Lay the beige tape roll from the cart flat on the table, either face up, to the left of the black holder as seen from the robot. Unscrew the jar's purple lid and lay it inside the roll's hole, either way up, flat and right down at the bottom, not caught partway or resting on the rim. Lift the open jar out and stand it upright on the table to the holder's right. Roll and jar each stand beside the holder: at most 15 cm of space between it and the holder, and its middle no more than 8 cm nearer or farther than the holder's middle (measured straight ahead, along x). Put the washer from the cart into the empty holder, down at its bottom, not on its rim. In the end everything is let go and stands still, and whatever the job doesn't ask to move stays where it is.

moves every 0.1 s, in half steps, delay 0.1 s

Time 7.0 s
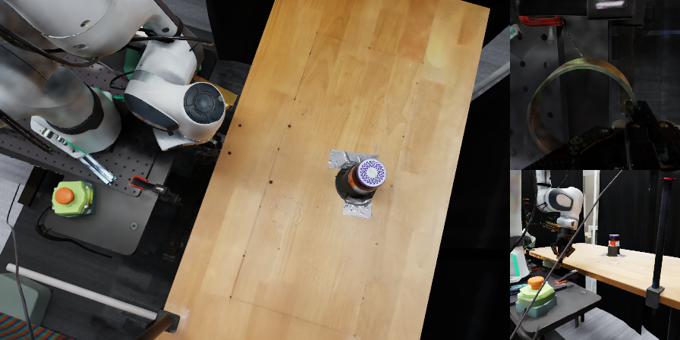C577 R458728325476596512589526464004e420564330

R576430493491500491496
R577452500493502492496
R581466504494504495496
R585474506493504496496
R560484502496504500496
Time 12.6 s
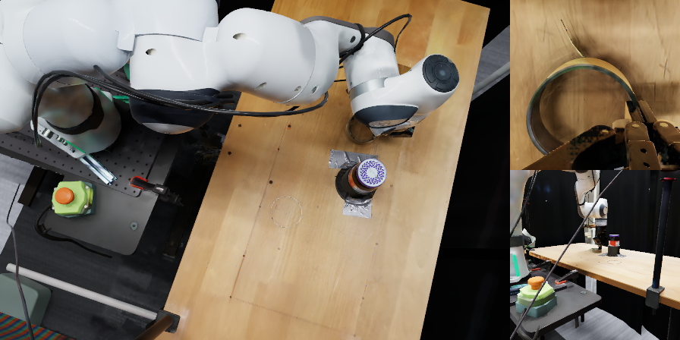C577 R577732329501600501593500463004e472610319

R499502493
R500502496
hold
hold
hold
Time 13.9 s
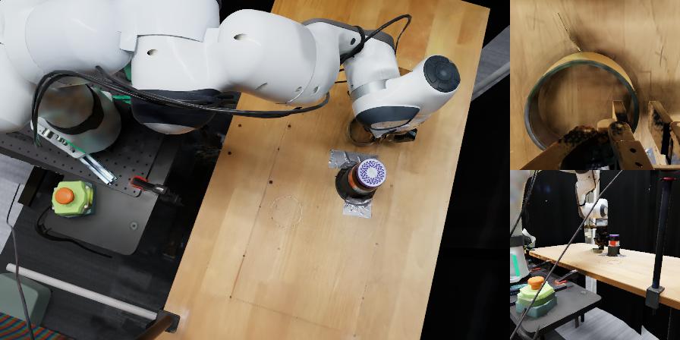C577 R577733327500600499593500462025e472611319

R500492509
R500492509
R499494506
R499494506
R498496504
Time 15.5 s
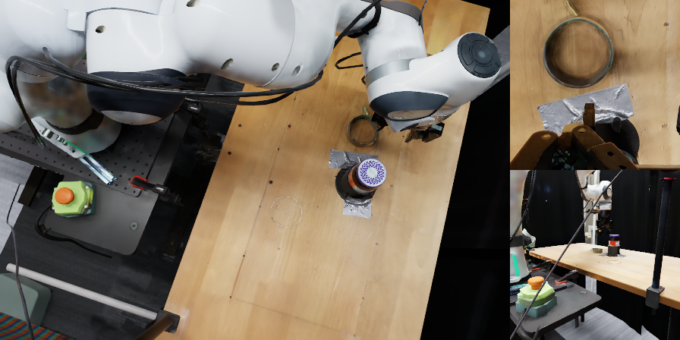C577 R576703319501600499592499460069e463596317

R431460421501494503514
R440484434500494500506
R448496448
R461500466
R471500473
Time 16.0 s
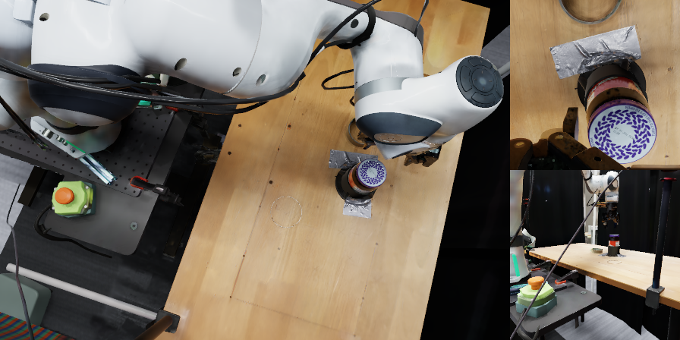C577 R567695304499600499592501461087e455587314

R478502477
R483502477500496496500
R485502476501496494500
R487502477501496494500
R487504477501496494500
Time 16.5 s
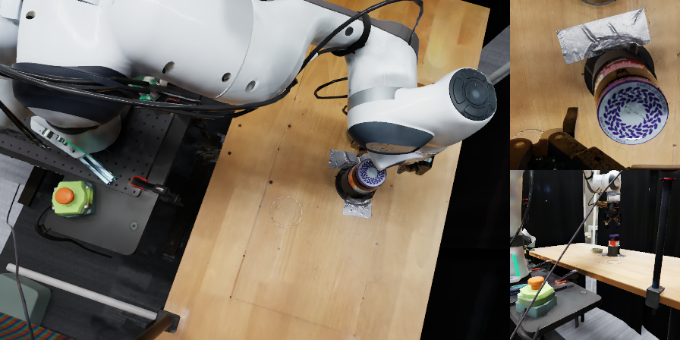C577 R563695300497600499592502461087e453586312

R489504478501496494500
R491502479501496494500
R494502486501496494500
R497502489499496493500
R497502494499496493500
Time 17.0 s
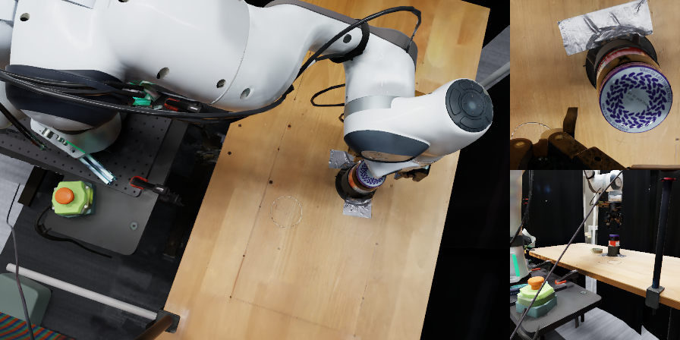C577 R562695298497600500592503461087e452585312

R497502494499496493500
R497500494499496493500
R498500495499496493500
R497500494
R496500495
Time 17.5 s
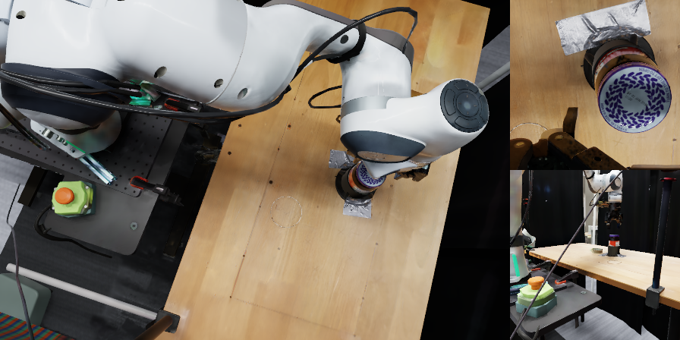C577 R562696297499600499593500462087e452585312

R497500496
hold
hold
hold
hold
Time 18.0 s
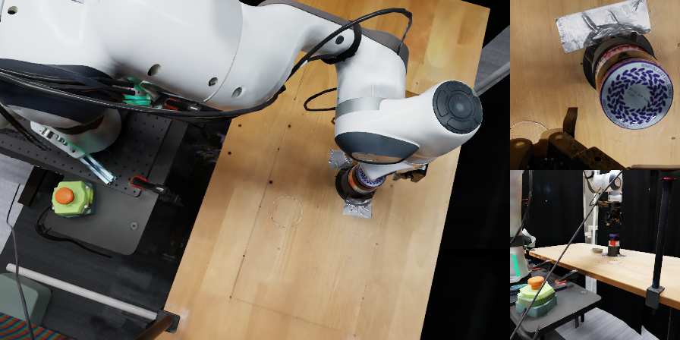C577 R561695297500600499593499463087e451584312

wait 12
R507516499
R509528500
R512536499
R512540499
R510530498
R511524497500500500492
R509520496500500500492
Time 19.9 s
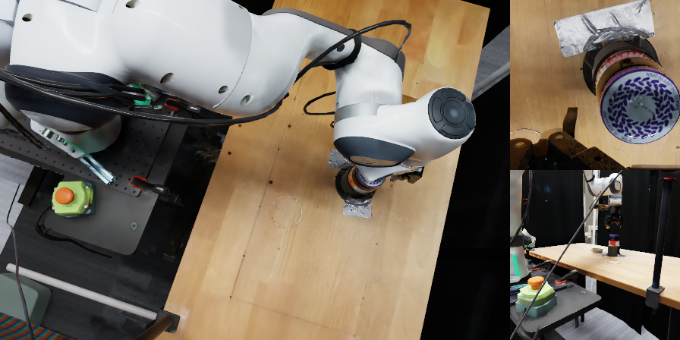C577 R562701298500600500593500463085e453586311

R509520496498500499495
R509522496
R508524497
R506520497
R506514497
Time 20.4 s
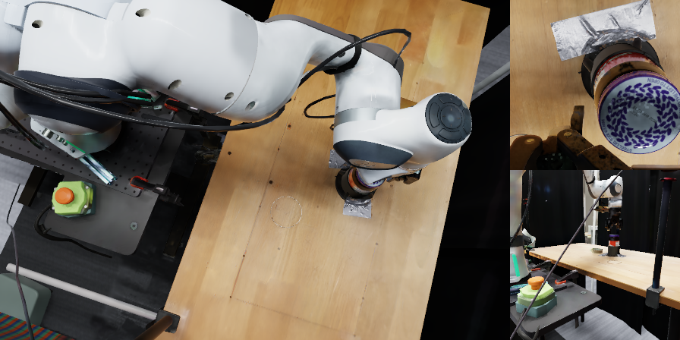C577 R562704298500600501593500462079e454587311

R505508494
R505504494
R505504494
R505504496
R505504496
R505504496
R504502497
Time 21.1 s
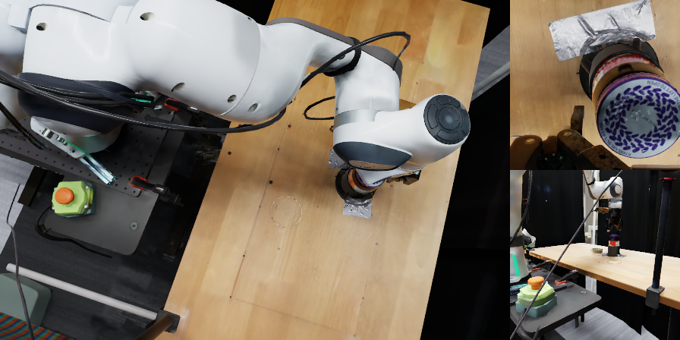C577 R562705297500600500593500463079e454588311

hold
R500500500500502500460
R499500502500502500460
R499500502500502500460
R499500502500502500460
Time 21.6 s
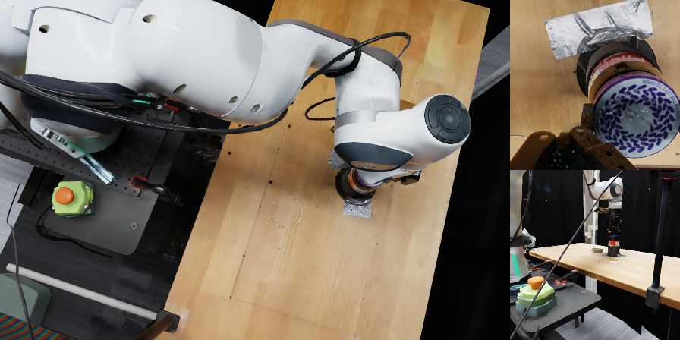C577 R563705297500600499593499463066e455588310

R497500501502500501460
R497500501502500501460
R497500501502500501460
hold
hold
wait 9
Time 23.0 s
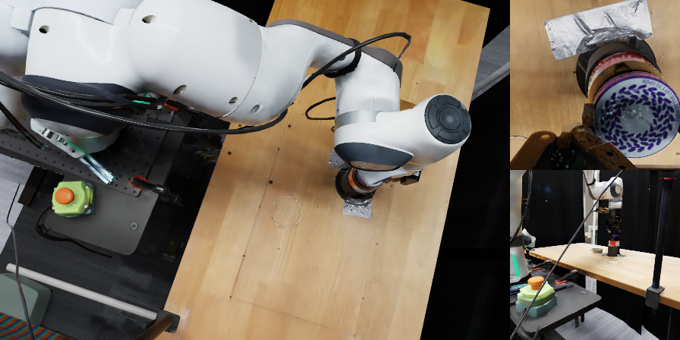C577 R563705297500600499593499462066e455588310

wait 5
R499516502
R499532502
R499532502500452500490
R499532502500404500490
R497532501499368502490
R497532501497352501490
R497532501497344501490
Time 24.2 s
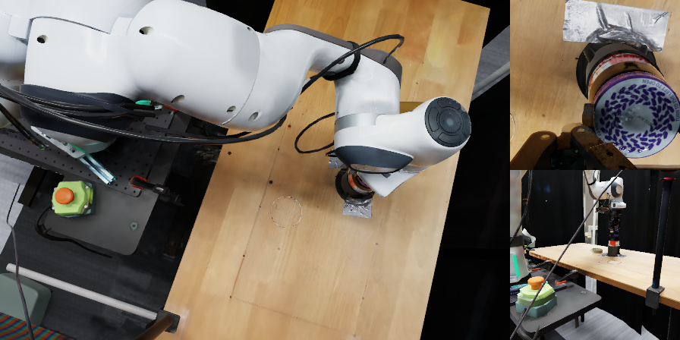C577 R563705297501600501600499507066e454589308

R497532501497342501490
R497532501497340501490
R497532501497340501490
R499532502499386502490
R499532502499434502490
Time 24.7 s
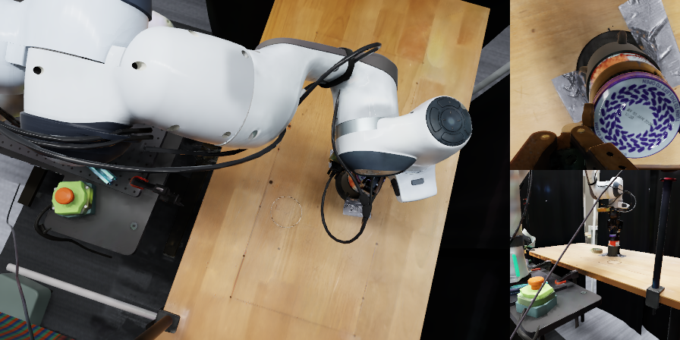C577 R563705297501600501543499590066e453591302

R499508502497468501490
R497484501497484501490
R497468501497490501490
R498454499496494500490
R498460499496496500490
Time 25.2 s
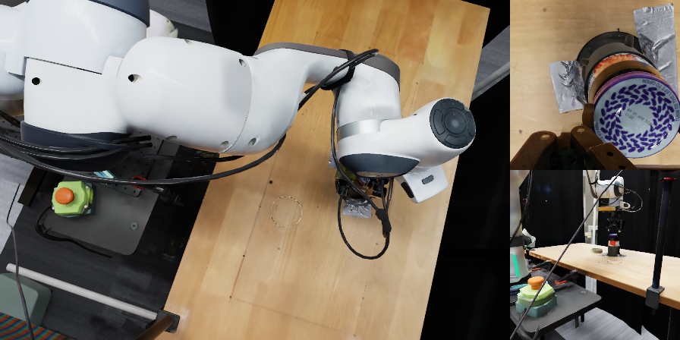C577 R563703297500600503531498595066e453591301

R498470499494496499490
R497478501494496499490
R498484499
R498486499
R499486497
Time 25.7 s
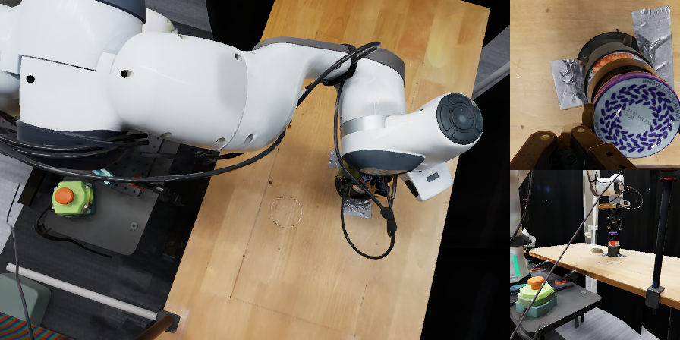C577 R562701297499600502530498595066e452590301

R499488497
R498492499
R496496500
R496502500
R495504497
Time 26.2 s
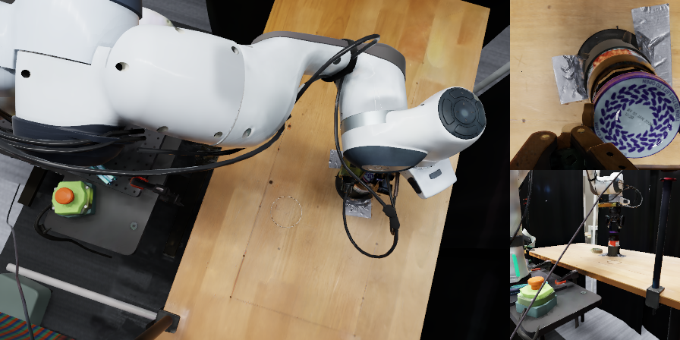C577 R563699298500600501529499596066e451589302

R498504495
R499504493
R503502495
R504502497
hold
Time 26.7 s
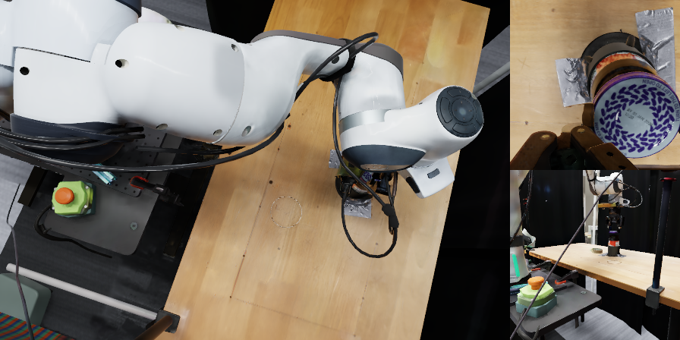C577 R562699297500600500529500596066e451589302

R504500502
R504500500
R504500500
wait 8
R505500530502508501490
R511500557502518501490
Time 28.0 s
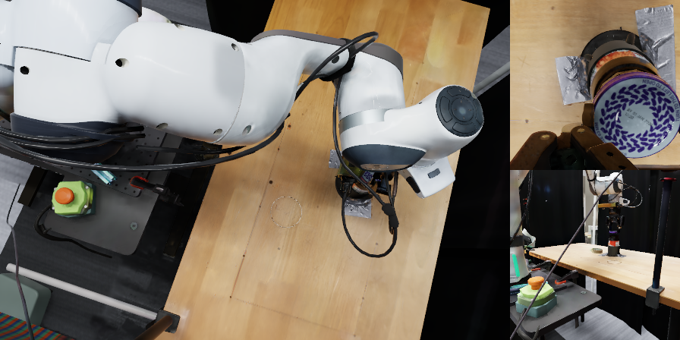C577 R562699297500600500530500595066e452589303

R514498584502524501490
R516496599502526501490
R515496600503528499490
R511494569503522499490
R510498566502522501490
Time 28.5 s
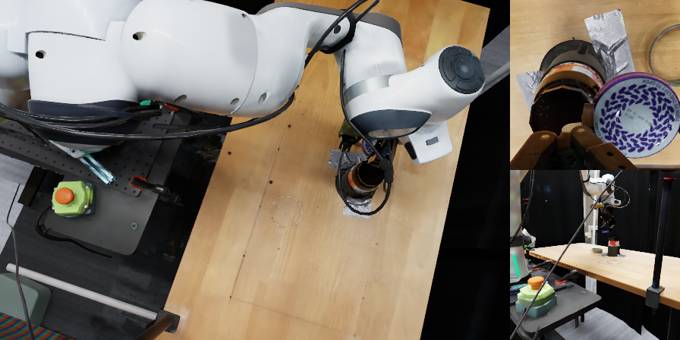C577 R565699313500600499543500590066e454589308

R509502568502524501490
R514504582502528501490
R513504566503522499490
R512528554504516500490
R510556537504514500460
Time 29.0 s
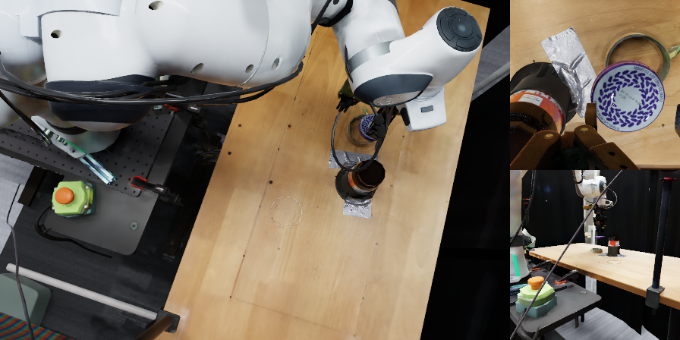C577 R567700326501600498555501583058e457589313

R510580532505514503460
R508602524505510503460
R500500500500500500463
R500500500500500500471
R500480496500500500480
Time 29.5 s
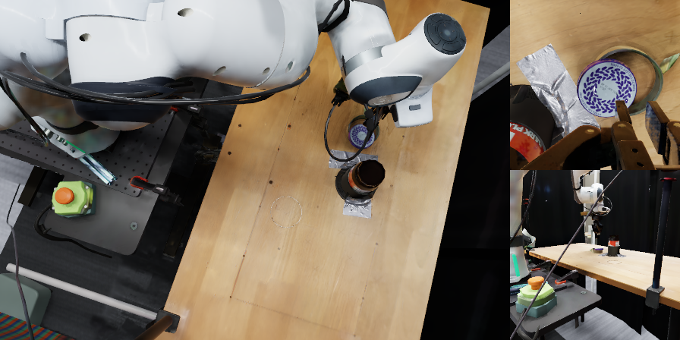C577 R568709331501600499560501580011e460593314

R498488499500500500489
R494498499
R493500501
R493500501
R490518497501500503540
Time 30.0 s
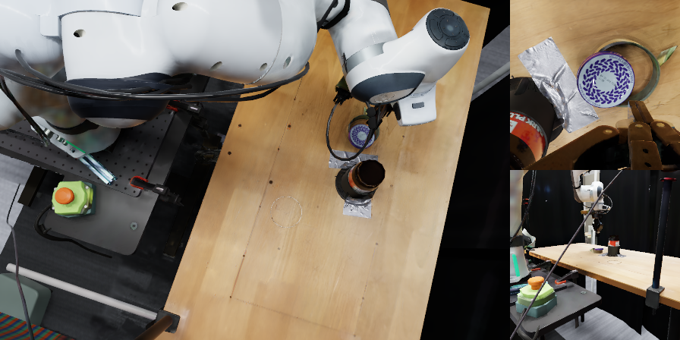C577 R568707330502600498560500580000e460592315

R489534492501500503540
R486546488500500504540
R491552486500500504540
R496550491500500504540
R502540496501500503540
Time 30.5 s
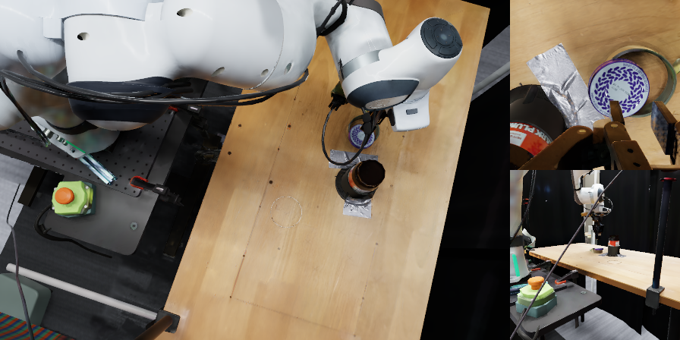C577 R565713328499600497560503580037e460593314

R505532498500500504540
R509528500498502504540
R510526498498502504534
R510526498497502505525
R510528498499500506517
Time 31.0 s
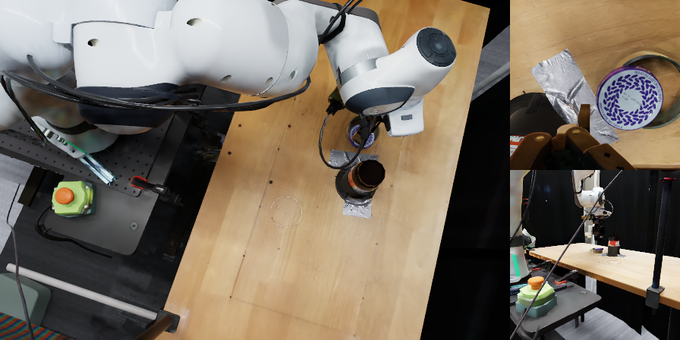C577 R564717327497600496560505580079e462595314

R510526498498500508508
R508522497499500506500
R507516499499500506500
R507510499
R507508499
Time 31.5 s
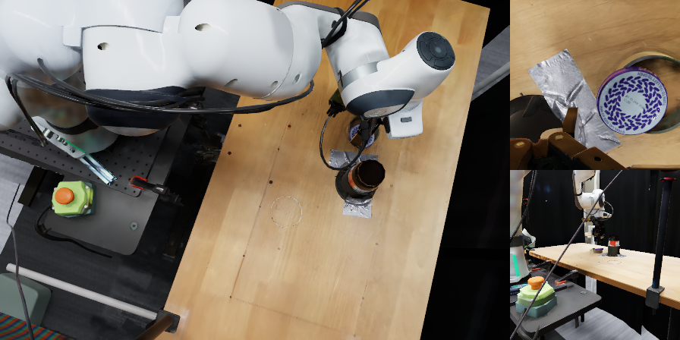C577 R565719327496600496560506580087e463597314

R506506501
R504508500
R504508500
R504506500
R503504499
